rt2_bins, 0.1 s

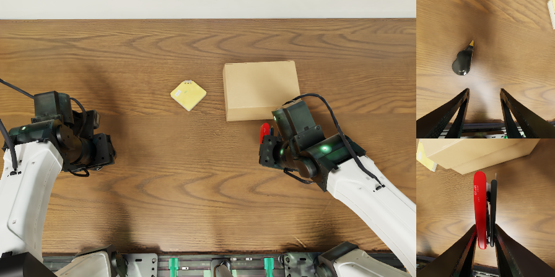R 264 -116 116, 29 21 -93, -11 -96 -25, 26. L 259 285 109, 18 -11 -98, 18 -97 14, 50. Camera 66 34 789, 33 -1 -94, -1 -100 0

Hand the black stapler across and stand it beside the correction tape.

0 130 133 133 138 128 138 253 129 119 135 124 126 134 116
